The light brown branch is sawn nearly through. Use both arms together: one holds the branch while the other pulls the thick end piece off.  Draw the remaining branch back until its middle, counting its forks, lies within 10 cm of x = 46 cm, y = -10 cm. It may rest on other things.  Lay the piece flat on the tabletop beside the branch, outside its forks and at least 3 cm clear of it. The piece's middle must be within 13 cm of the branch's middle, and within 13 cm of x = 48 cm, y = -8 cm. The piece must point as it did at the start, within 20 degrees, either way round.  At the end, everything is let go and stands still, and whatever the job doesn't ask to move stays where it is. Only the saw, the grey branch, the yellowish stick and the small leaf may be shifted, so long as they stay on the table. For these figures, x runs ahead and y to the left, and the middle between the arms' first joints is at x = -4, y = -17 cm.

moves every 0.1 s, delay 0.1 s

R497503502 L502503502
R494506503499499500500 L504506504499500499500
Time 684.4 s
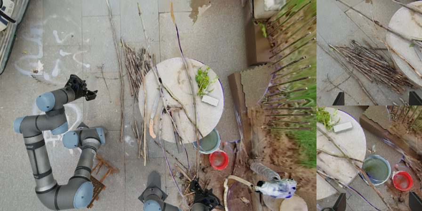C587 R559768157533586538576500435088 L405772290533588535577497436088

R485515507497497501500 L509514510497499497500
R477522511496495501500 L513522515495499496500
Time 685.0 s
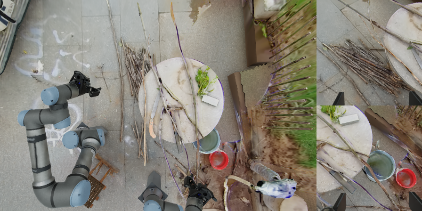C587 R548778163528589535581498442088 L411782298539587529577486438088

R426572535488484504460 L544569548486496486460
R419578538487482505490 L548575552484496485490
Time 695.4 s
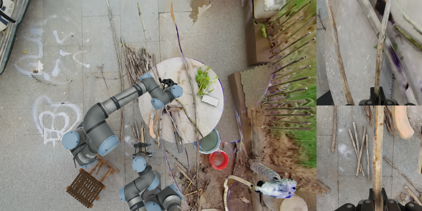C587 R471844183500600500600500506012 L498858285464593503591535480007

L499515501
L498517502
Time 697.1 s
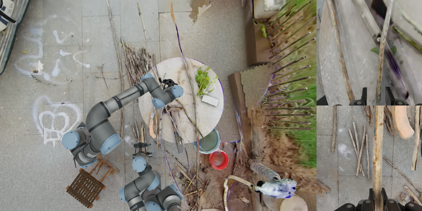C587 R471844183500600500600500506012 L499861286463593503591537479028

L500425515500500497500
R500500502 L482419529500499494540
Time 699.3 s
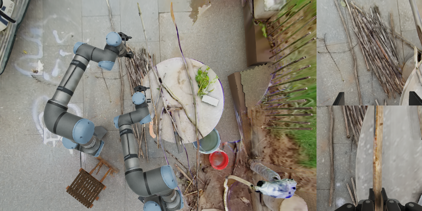C587 R469868275500600500600500504012 L441822346500600500599500486087

R500521507
R500516504
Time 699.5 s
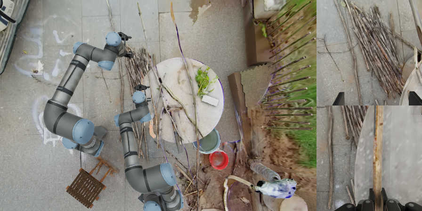C587 R469870276500600500600500504012 L441822346500600500599500486087

R500512502
R500509502500501500518
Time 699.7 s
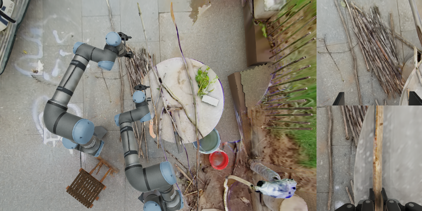C587 R469872277500600500600500504012 L441822346500600500599500486087

R501507501500501500518
R501505500500501500518
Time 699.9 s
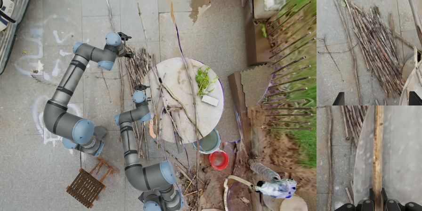C587 R469873277500600500600500504012 L441822346500600500599500486087

R501504500500500500518
R501503500500500500515
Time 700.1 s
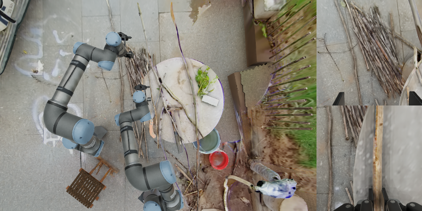C587 R469873277500600500600500504030 L441822346500600500599500486087

R501503500
R500502500
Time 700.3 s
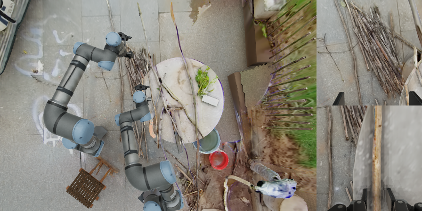C587 R469874277500600500600500504030 L441822346500600500599500486087

hold
hold
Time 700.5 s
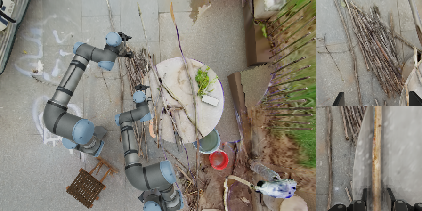C587 R470874277500600500600500504030 L441822346500600500599500486087

R500494500
R500487500
R500471498
R500455498
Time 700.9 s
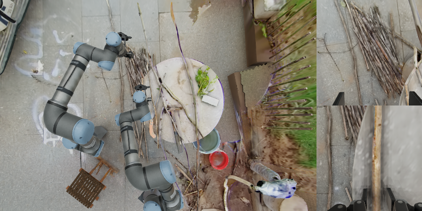C587 R470873277501600499600500504030 L441822346500600500599500486087

R500439489
R501428479
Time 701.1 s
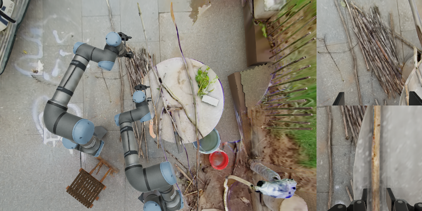C587 R470868276501600499600500504030 L441822346500600500599500486087

R501427464501500500540
R501428451500500500540
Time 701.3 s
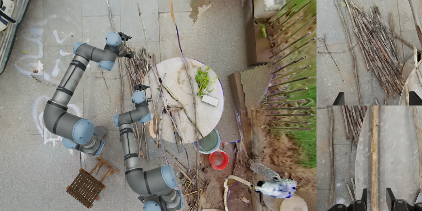C587 R470859274500600500600500504030 L441822346500600500599500486087

R502433439500500500540
R503436432500500500540
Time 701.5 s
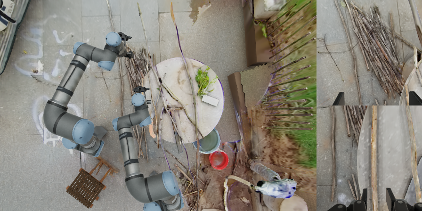C587 R470849266500600500600500504047 L441822346500600500599500486087

R503441432500500500540
R503446434500500500534
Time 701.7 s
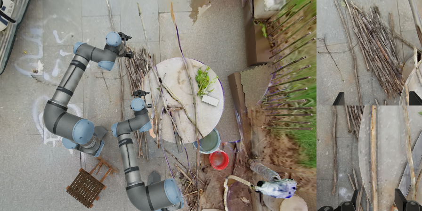C587 R470843259500600500600500504069 L441822346500600500599500486087

R503456446500500500519
R502465457500500500517
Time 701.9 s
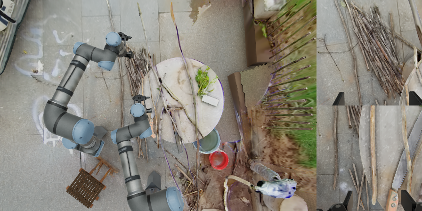C587 R471837252500600500600500504075 L441822346500600500599500486087

R501477471500500500512
R500485482
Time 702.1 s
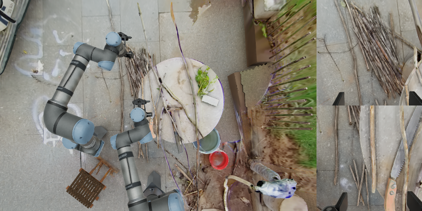C587 R471834247500600500600500504088 L441822346500600500599500486087

R500491490
R500495495
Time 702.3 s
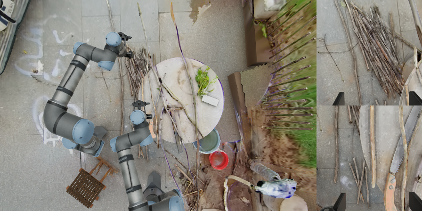C587 R471832245501600499600500504088 L441822346500600500599500486087

R500496497
R499497498
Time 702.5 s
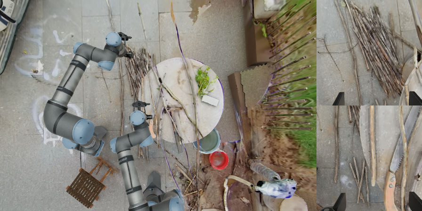C587 R471832245501600499600500504088 L441822346500600500599500486087

R499498499
hold
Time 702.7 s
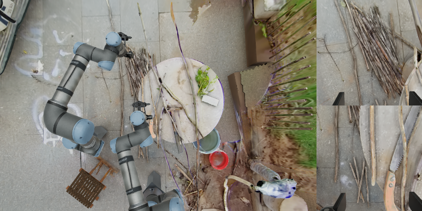C587 R471832245501600499600500504088 L441822346500600500599500486087

hold
hold
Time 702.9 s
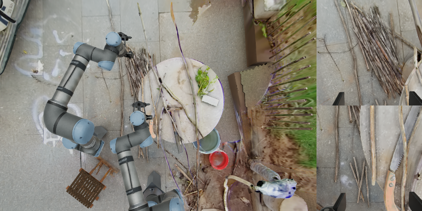C587 R471831244500600500600500504088 L441822346500600500599500486087

hold
hold
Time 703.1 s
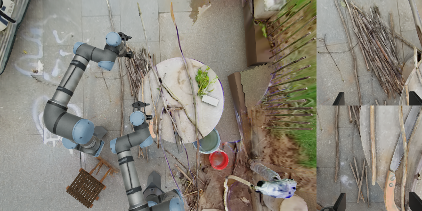C587 R471831244500600500600500504088 L441822346500600500599500486087

hold
hold
